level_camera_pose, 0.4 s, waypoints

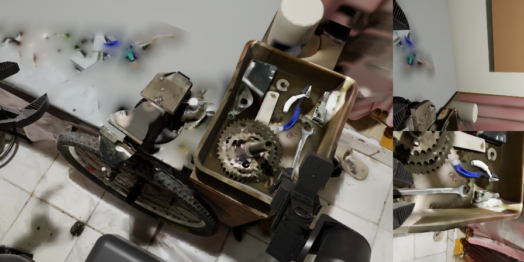R 239 746 131, 32 78 55, 90 -6 -44, 25. L -326 616 316, 66 27 70, 73 3 -69, 94. Camera 1569, 1 95 31, 100 -1 0
R560687283532578555590494456025 L419654329566527570573503431094

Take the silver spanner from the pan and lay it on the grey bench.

R560692286532579553590492457025
